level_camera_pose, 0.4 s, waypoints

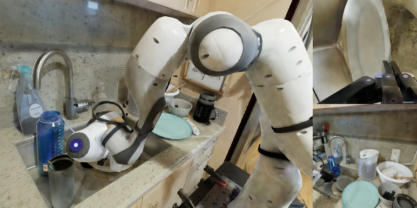R -121 544 637, 12 65 75, -11 76 -64, 3. Camera 652, 7 40 91, 99 -17 0
R470636409512565575489576436003

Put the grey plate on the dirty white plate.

R468645408510574566489567426000
